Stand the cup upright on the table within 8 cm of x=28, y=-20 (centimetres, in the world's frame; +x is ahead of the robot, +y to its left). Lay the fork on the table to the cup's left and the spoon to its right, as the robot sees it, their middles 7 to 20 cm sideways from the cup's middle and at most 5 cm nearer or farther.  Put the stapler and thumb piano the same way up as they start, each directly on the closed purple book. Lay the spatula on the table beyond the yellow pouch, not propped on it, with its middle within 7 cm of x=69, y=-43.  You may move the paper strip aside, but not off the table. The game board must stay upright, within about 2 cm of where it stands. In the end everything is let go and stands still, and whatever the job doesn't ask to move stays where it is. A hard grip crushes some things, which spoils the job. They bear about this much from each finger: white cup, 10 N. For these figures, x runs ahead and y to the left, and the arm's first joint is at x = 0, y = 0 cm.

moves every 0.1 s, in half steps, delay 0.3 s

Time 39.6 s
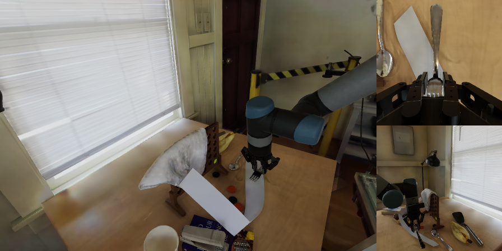C529 R559630381515597517575500433025

R556536348503540499490
R540562389501530498490
R525572432500518500490
R513572462500510500490
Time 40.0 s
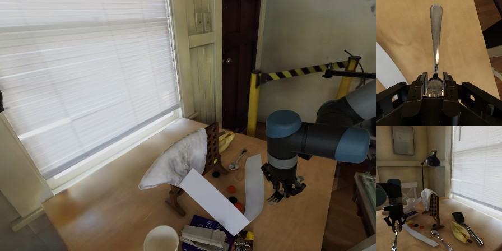C529 R568631356520597513556500417025

R506554481
R501534490
R500518494500502500514
R499508496500500500514
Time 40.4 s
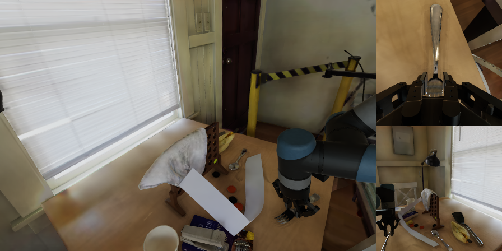C529 R572639345522597511548500412025

R499504497500500500514
R499500497500500500514
R498500499500500500514
hold
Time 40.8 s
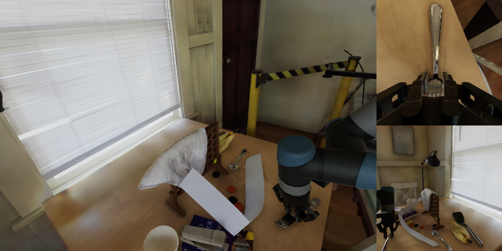C529 R572642345522597511547500412025

hold
hold
R499470504
R497442508
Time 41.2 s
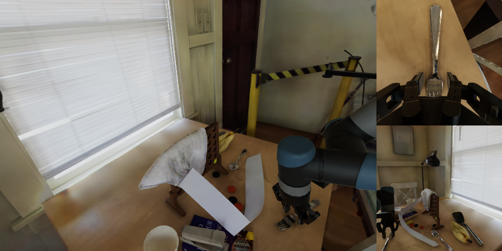C529 R572642344522597511547500412039

R487428544499494504500
R476422578498488506500
R462434633495478509500
R449446675492472510500
R441456706492468512516
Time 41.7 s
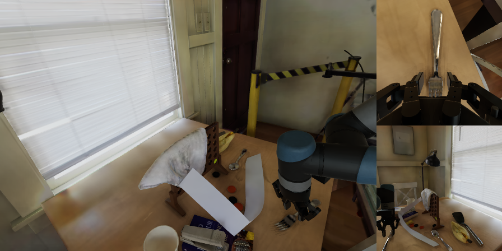C529 R572637346522597511548499412039

R437464724491466514516
R430470732490464516516
R423472734490464516516
R402474720491456514509
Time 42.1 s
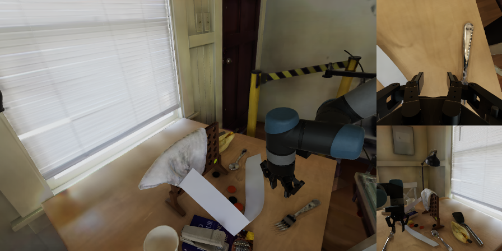C529 R566631364517598510557499418039

R382474705494450511500
R378478668496448507500
R378482636499450504500
R410488592500462500500
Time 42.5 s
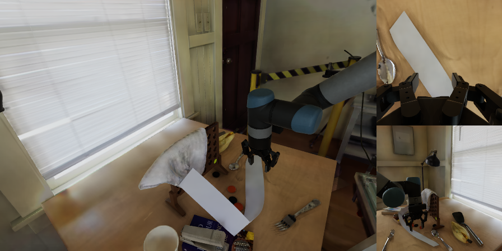C529 R556627390510599508569499427055

R440492558500476500500
R468496532500486500500
R484498516500492500500
R493498508
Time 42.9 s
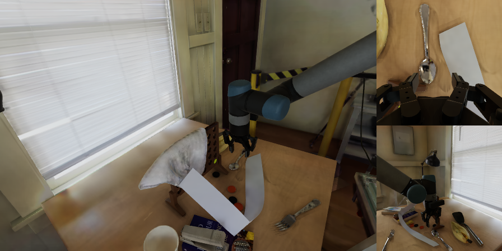C529 R543625408506599508582500442055

R497500503
hold
hold
hold
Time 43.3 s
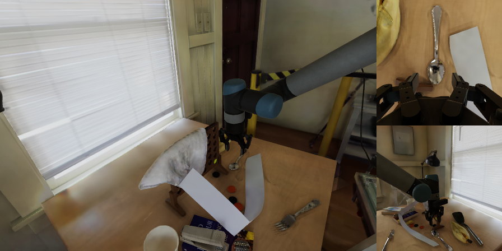C529 R540625410506599508584500446055

hold
R500528500
R502556501500504500500
R503592499
R503620497
R503616497
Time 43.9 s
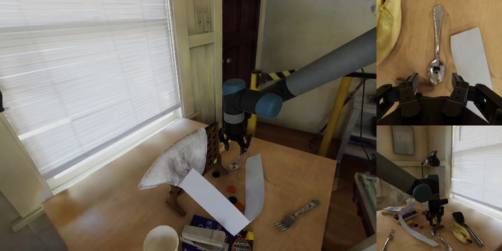C529 R540625411505599509585500447055

R503602497
R503572497
R503546497
R503526497500502500460
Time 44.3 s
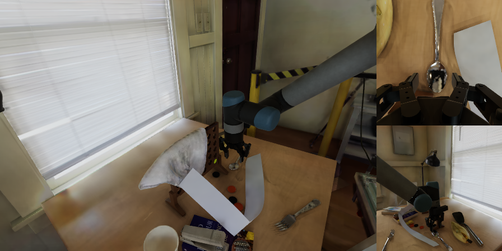C529 R539637411505599509584500446055

R503514497500502500460
R503506497500502500460
R503498499
R503494499500502500460
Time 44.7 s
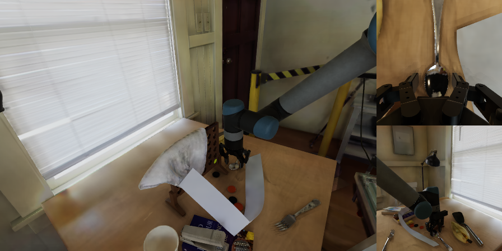C529 R539644411505599509584500446055

R502490501500500500462
R508472494500500500462
R515452488500500500462
R515420488
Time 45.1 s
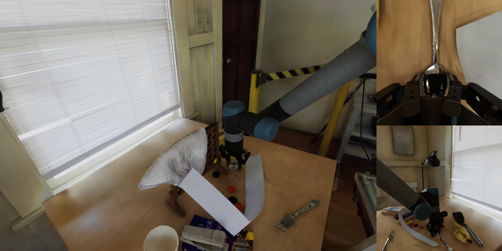C529 R540645410505599509583500445038

R514394490
R511408493
R507428498
R504452501
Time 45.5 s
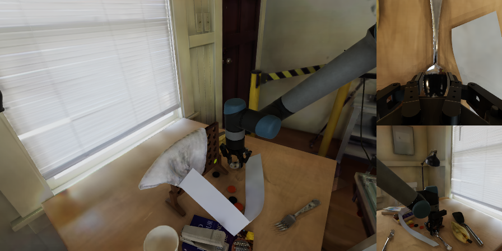C529 R541641409506599508583500445038

R501468504
R500476506
R498480506
R498484506
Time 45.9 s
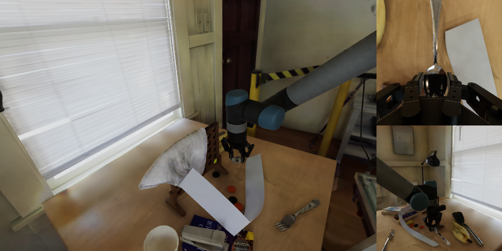C529 R542634408506600508583499445038

R499488504
R499494504
hold
hold
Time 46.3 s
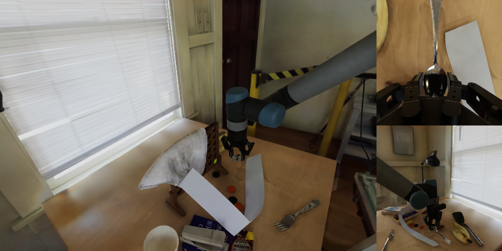C529 R542631408506599508583500445038

hold
R501504498
R501504498
R501504498
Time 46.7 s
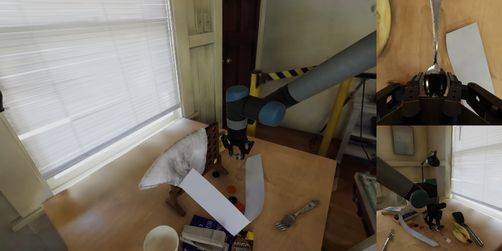C529 R542630409505599509583500445038

R501504498
R501504498
R501504498
R501504498
R501504498
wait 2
R526496486501508496490
R553490474504516495490
R602480448508530490490
R642470430513540487490
R669466413518548485490
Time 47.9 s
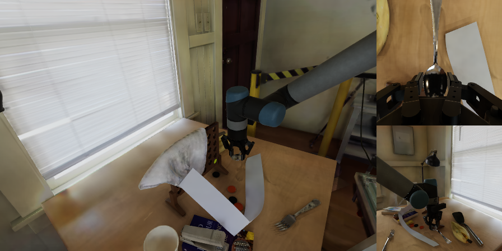C529 R543631408506599509583500444038

R682464405523550482490
R657490403518556485490
R627518406514562490490
R583560424508554496490
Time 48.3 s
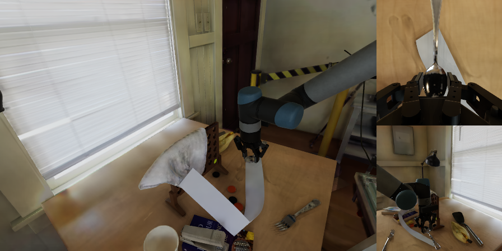C529 R557629400513599511574498433038

R549592443504546499490
R527596465502530501490
R513590479502518501490
R506564489500510500490
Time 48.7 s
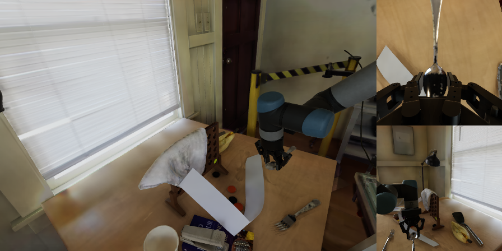C529 R574631389521597513556499417038

R502540494
R501520498500502500514
R498508499500500500514
R498502499500500500514
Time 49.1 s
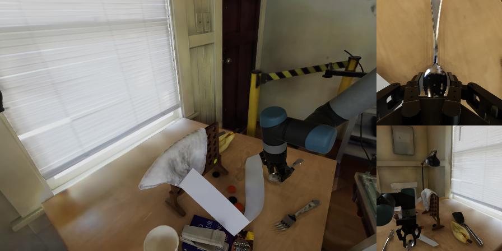C529 R576641386522597511548500412038

R498500499499500502514
R500498500499500502514
hold
hold
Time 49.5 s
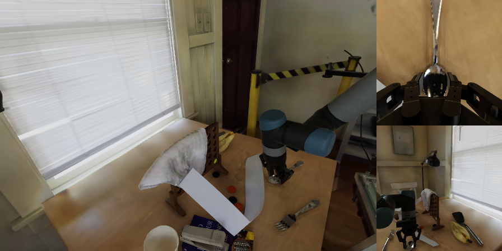C529 R576643386522597511547500412044

hold
R499496502
hold
hold
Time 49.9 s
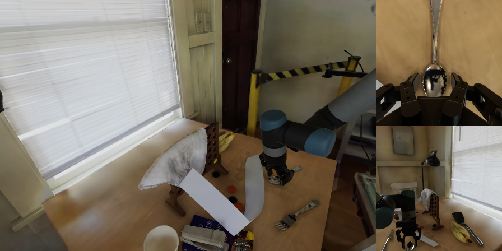C529 R576643386521597511547500412052

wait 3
R498472499
R497444497503500499500
R478420471509490499500
R458406444513482498500
R430404402522470499500
R407408369528460499500
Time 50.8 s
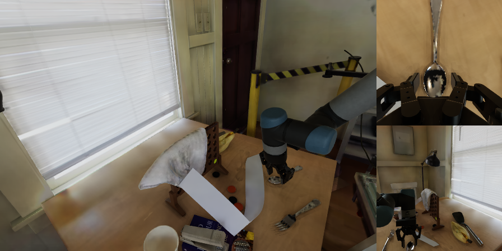C529 R576641385521597511547500412052

R390414345535452497500
R380418331537448498500
R372424324540446494533
R366428322540446494533
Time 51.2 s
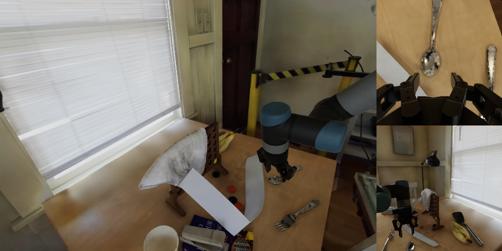C529 R569630376520596521556506418052

R360434320541446493533
R356440320541446491533
R351450321542446487525
R346456324543448485510
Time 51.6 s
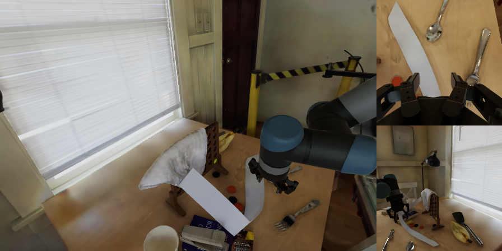C529 R554620356516590539573516434056

R339468327544448481500
R331478331545450479500
R322494341546450476500
R315508349547452474500
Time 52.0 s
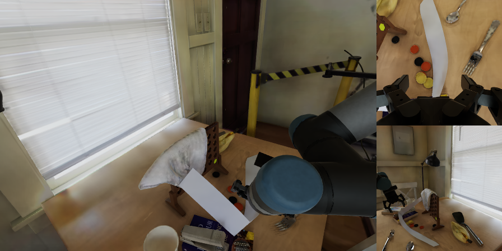C529 R536613335509581557587522455085

R308524361546454471500
R303538370546456471500
R303548383546460469500
R305556390546462469500
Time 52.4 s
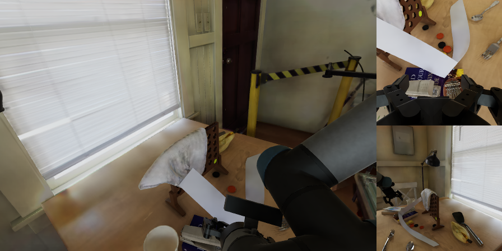C529 R515611316503568573596519478084

R327554406541466472500
R348552419536470476500
R393540443525480483500
R432530462516486489500
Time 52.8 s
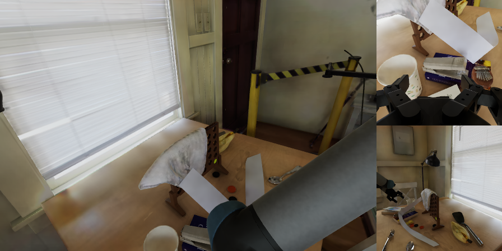C529 R492615302497553584600509497084

R463520477509492492500
R483514488506496496500
R492510491
R497510495
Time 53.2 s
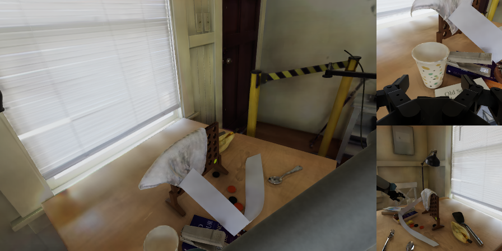C529 R477620295493544590600501507084

R499508496
R501506498
hold
hold
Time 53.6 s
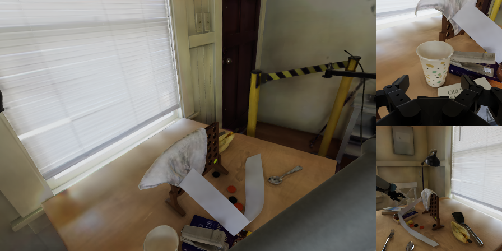C529 R475621294492542590600500509084

hold
hold
R497512528
R494524555
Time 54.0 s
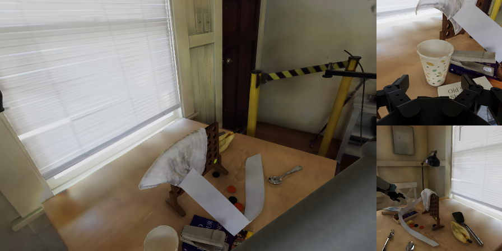C529 R475621294492542591600499509084

R491540590
R488552616
R488554623
R489554621
R492548605
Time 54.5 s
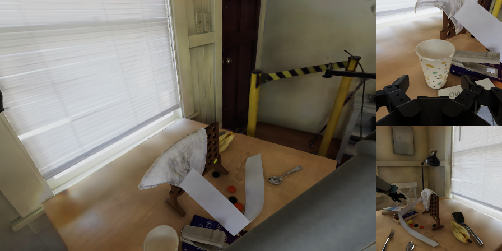C529 R475624299492542590600500509084

R493540589
R498514563
R499490540
R501470523
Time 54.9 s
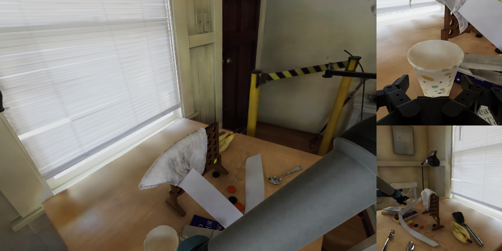C529 R473630312492542590600500509084

R502454513
R501432509
R500414506
R500394506
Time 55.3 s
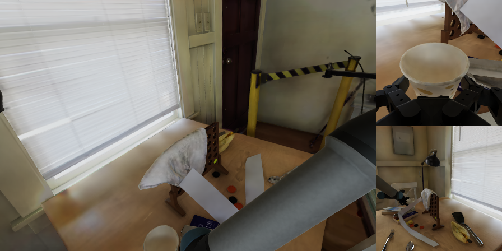C529 R473631318492542590600500509084

R501378504
R499400504
R499424504
R499450504
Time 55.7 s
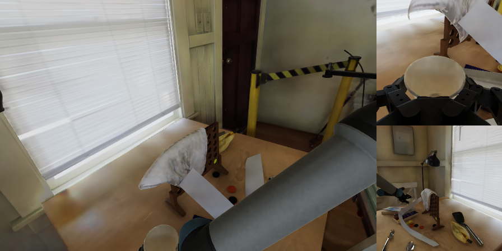C529 R473622318492542590600499509084

R499468504
R499478504
R499486504
R499492504
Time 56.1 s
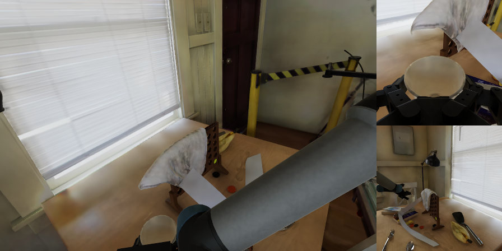C529 R473614318492542590600499509084

hold
hold
hold
R500504500
